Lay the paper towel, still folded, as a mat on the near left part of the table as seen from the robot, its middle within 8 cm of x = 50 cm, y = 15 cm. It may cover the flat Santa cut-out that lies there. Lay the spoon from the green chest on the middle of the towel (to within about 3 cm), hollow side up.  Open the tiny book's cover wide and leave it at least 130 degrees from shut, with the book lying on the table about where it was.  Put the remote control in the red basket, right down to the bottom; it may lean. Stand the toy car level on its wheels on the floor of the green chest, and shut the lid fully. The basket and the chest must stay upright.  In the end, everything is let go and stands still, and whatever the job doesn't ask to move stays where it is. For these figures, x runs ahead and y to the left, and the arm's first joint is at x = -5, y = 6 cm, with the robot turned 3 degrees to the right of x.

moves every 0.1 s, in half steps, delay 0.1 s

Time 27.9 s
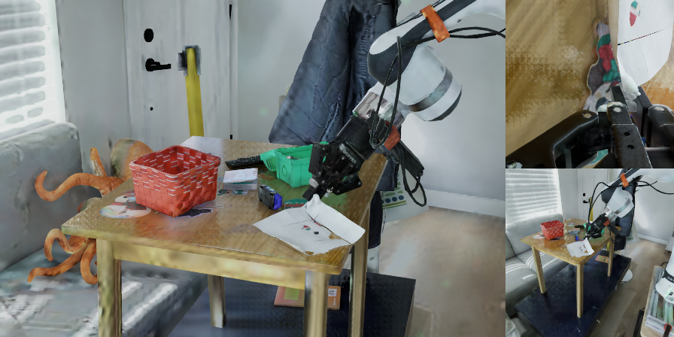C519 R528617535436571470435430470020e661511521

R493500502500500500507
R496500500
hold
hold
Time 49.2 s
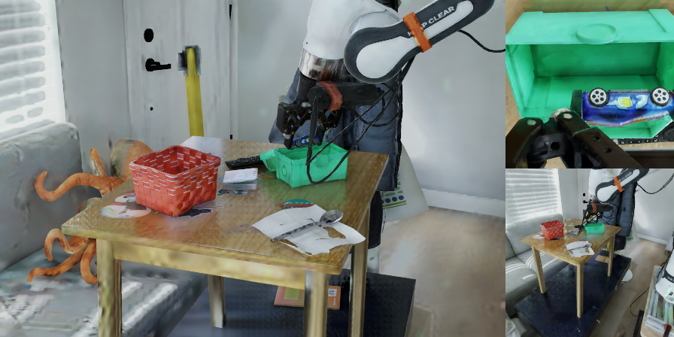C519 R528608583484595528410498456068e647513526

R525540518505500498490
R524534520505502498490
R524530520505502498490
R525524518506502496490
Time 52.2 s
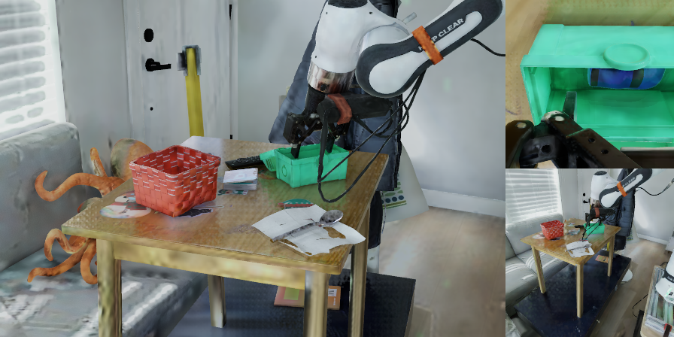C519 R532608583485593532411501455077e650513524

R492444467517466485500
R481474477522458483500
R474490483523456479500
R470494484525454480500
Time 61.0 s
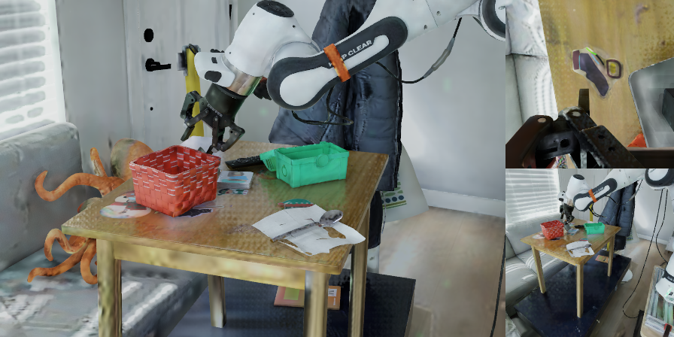C519 R470608582454586523577551463059e614532544

R481520484493498491500
R484520481495500491500
R487522480495500491500
R489522478495500491500
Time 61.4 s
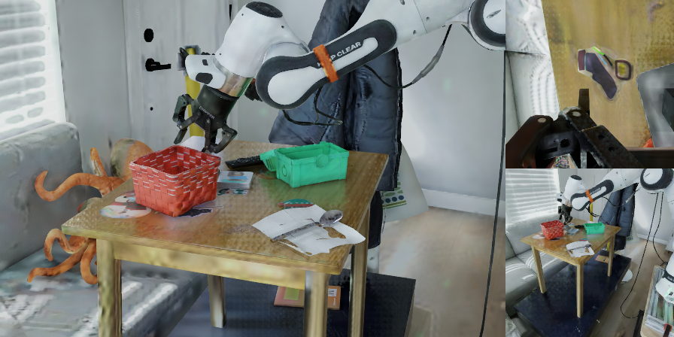C519 R467610583455586522578550463059e611536546

R492524477497500492500
R495520479497500492500
R498516478497500492500
R502510479498500493500
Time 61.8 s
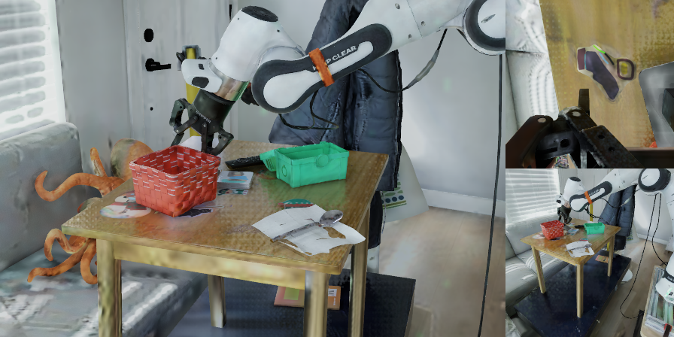C519 R465612583455587521578550462059e610537546

R502508479498500493500
R504506478499500491500
R504506478499500491500
R503506482498500493500
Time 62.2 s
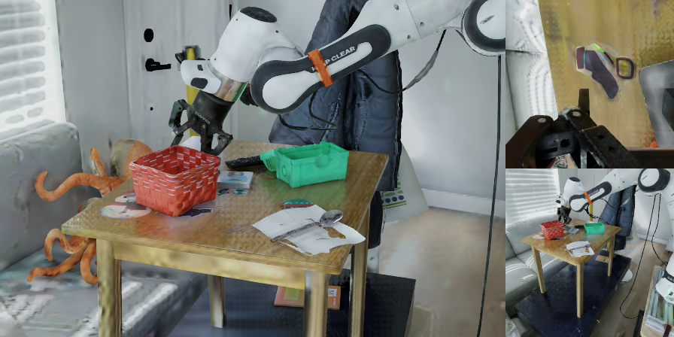C519 R465612582456587521579549463059e609538546

R503504488
R501504496
hold
hold
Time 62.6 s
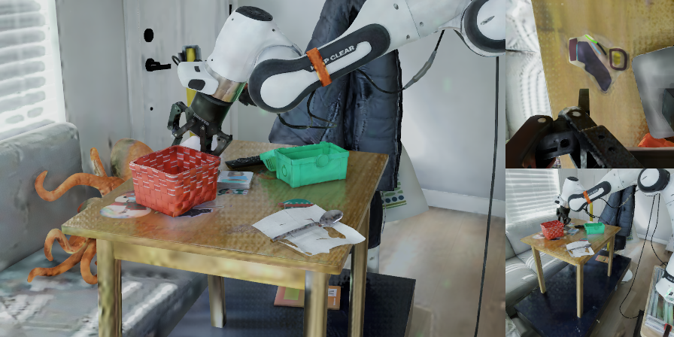C519 R465613580458588520580547463059e609538546

hold
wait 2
R519466512496504499500
R536434523495508496500
R556438533487520490500
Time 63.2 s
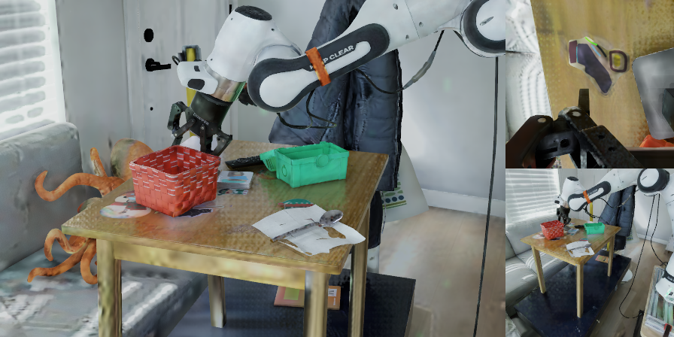C519 R466611581459589520580546460059e609538546

R571452537481528484500
R580476536476536480500
R582494537475540477500
R580502538473542476500
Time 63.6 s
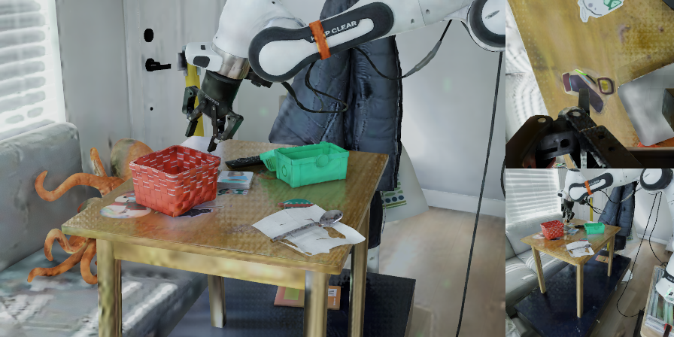C519 R476606588471594516575533443059e612536547

R576504541473542476500
R569504543476540480500
R555506539479536483500
R543508532482532486500
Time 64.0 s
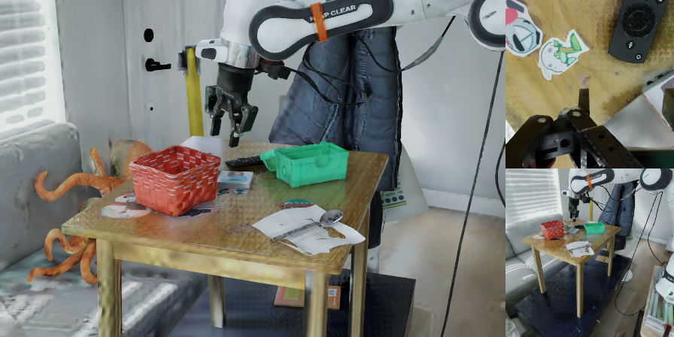C519 R488606594485599508565516426059e612536549

R524508520487522490500
R518506516488518493500
R516504515490516494500
R518502516491516494500
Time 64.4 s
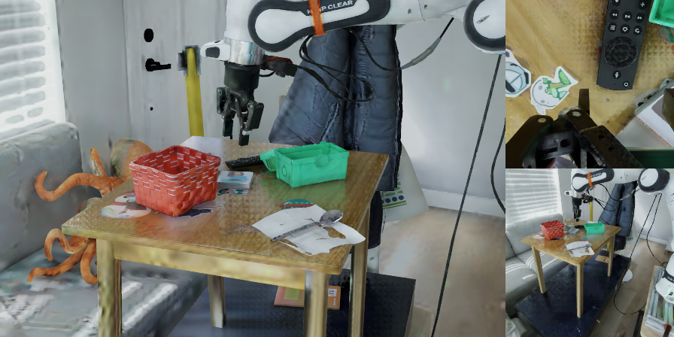C519 R492607596490599504558509419059e611538551

R517502517491514494500
R515502517491512494500
R513502516493512495500
R513502516493512495500
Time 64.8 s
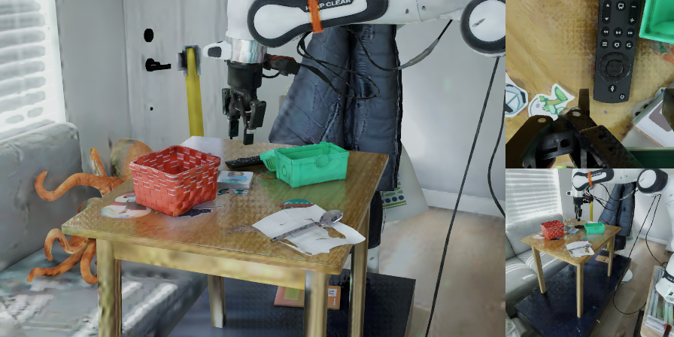C519 R495608598494600500553503415059e611540552

R510502513494510498500
R507500509496508499500
R503500508497506501500
R502500505
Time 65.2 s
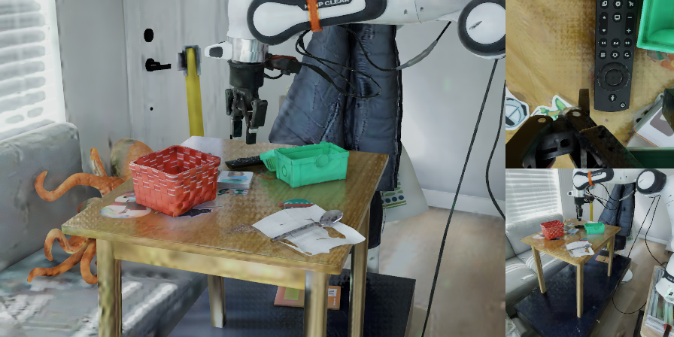C519 R497608599496600498550500414059e610540553

R500500504
R500500504
R500500504
R500500504
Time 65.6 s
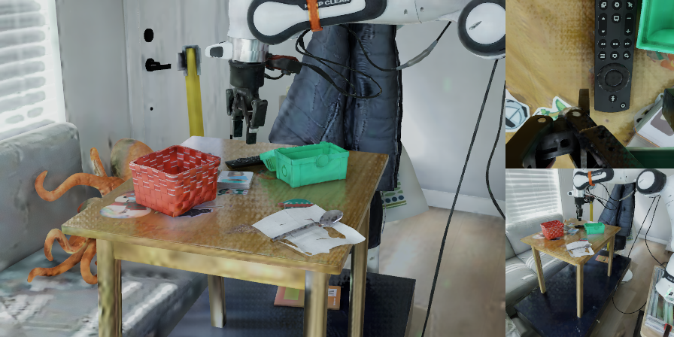C519 R497608599496600497549500413059e610540553

hold
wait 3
R495528502
R490558504500504500500
R490562504
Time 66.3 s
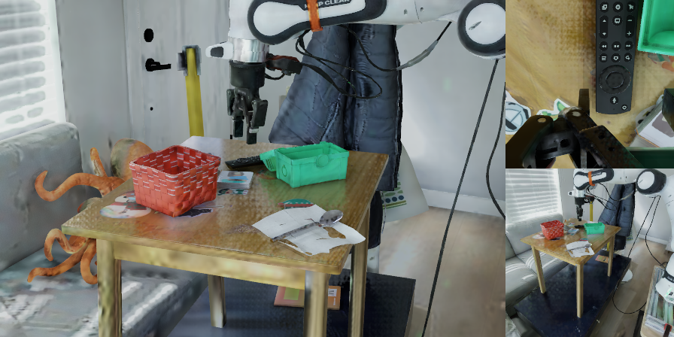C519 R497609600495600497548500412059e610541553

R492570503
R496570500
R499558497
R503548497
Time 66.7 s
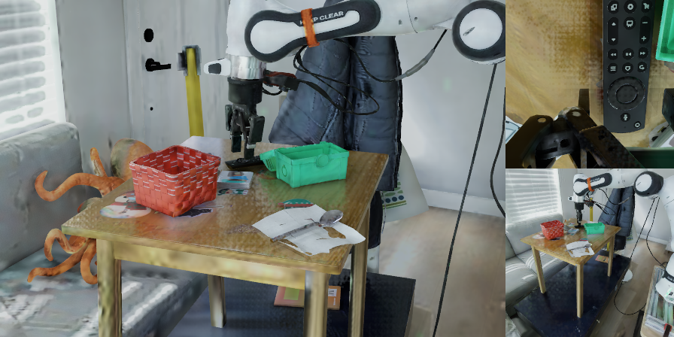C519 R495619600496600496547499412059e609543555

R503530497
R505516498
R504508500
R504504500
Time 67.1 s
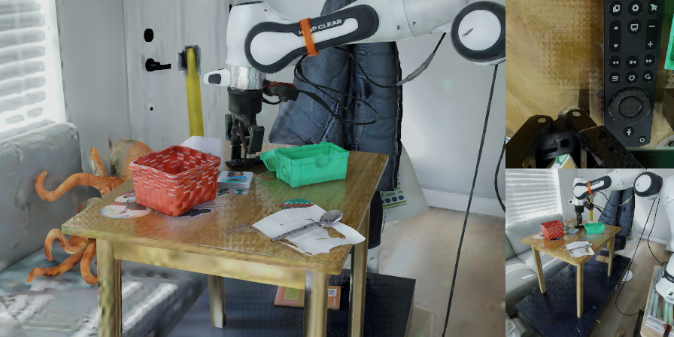C519 R495623600496600496547499412059e609544555

R504502500502498501460
R504502500503498499460
R505500498503498499460
R504500500503498499460
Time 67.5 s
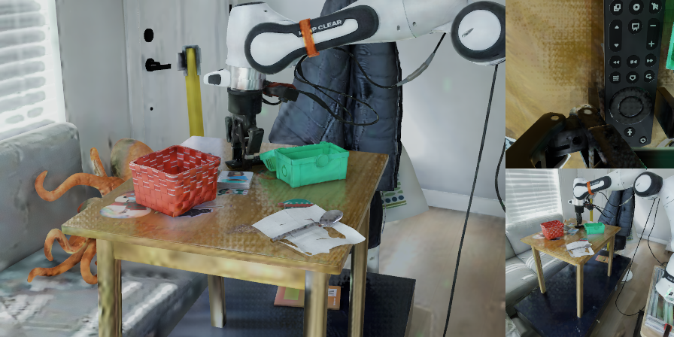C519 R495623600496600496547499412041e609544555

R504498500503498499465
R504498500503498499465
R501484509503498499465
R495470517
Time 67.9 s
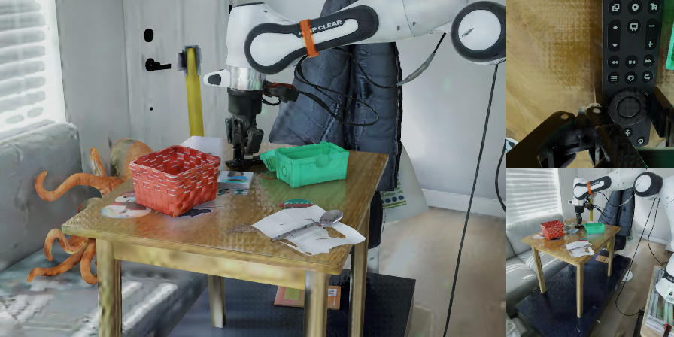C519 R495623600495600496547499412036e609543555

R494428519503504503490
R494388519504508506490
R494362504503516510490
R491352490499522513490
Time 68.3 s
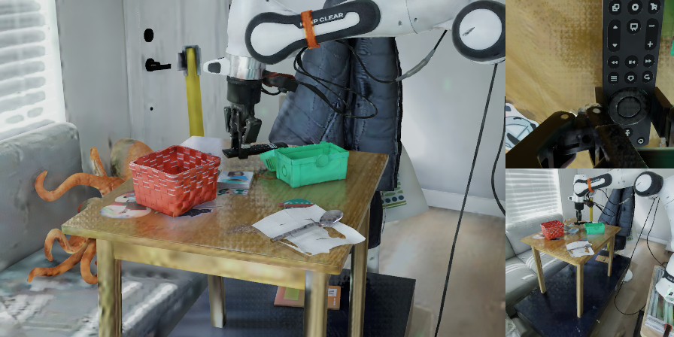C519 R493612603491600499544503410036e610542554

R485364468499530519490
R478380453497534523490
R469396443498538527490
R466408439499540530490
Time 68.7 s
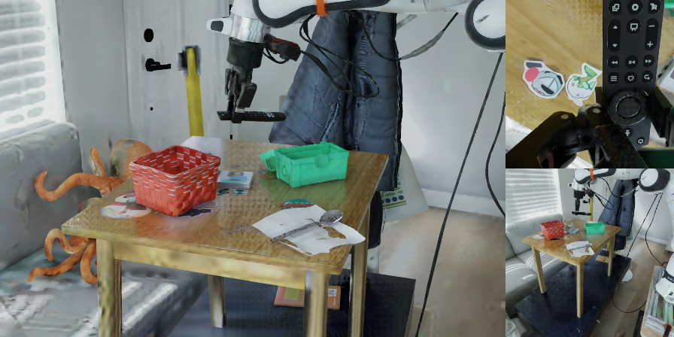C519 R489592599479598503529509405036e614535549

R464418434499542530490
R465426430499542530490
R462438427498544532490
R462448427498544532490
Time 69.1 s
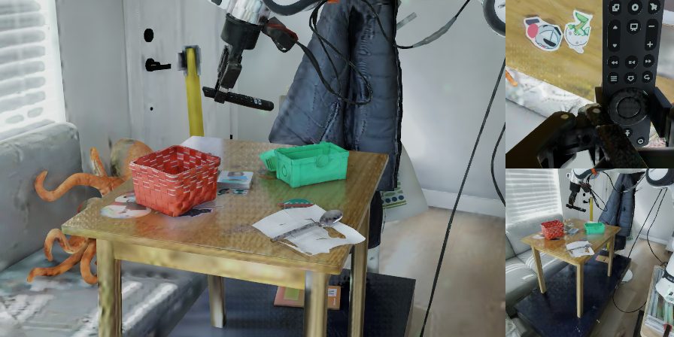C519 R481579590464593509506512401036e618529543

R463460430501544530490
R464470434503544529490
R460478433503544529490
R457484429503544529490
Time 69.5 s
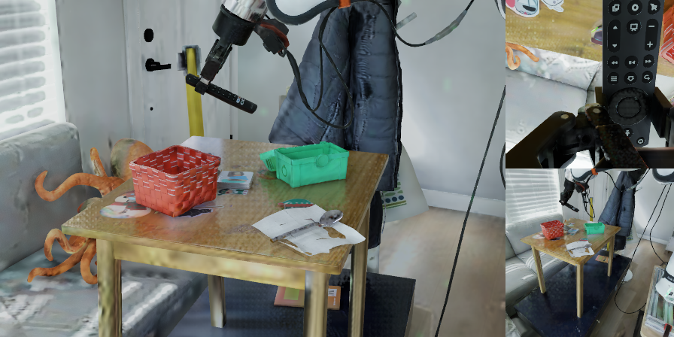C519 R473574578451585518482511402036e621525537

R453490428503542529490
R452492427503542529490
R467494448503530520490
R464494449502530522490
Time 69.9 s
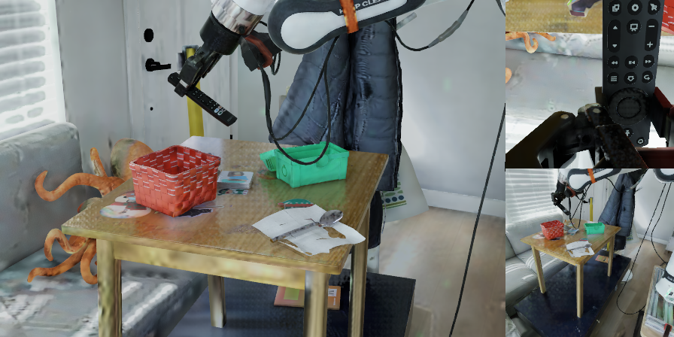C519 R466573566444578530462508408036e620525531

R457490451503534525490
R463492464503528520490
R454502454502528522490
R448510451503530525490
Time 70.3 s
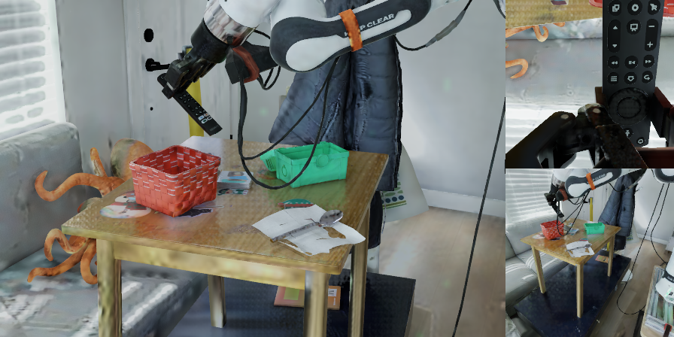C519 R463572559442571538448504415036e618525527

R451540466503524519490
R458568477504514512490
R464570492502508507490
R474578507503504503490
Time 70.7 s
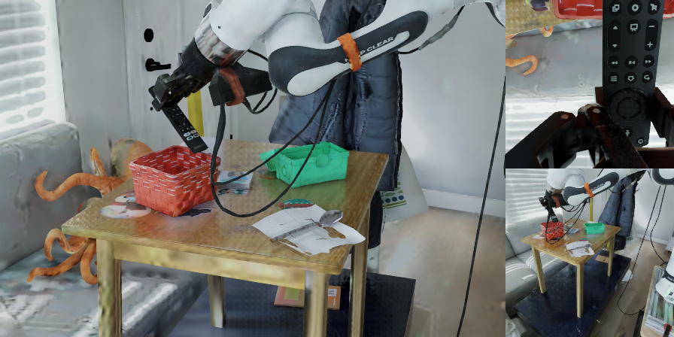C519 R459579553441567544440500420036e615527524

R479574509
R485564505
R487556501
R488546497
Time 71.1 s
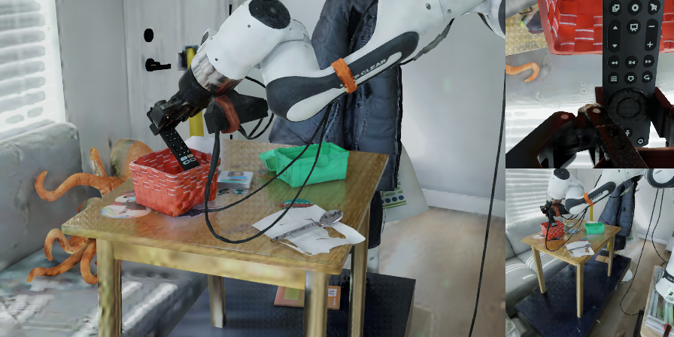C519 R458590555441567545439500421036e612529525

R488538497
R488532497
R486526499
R486524499
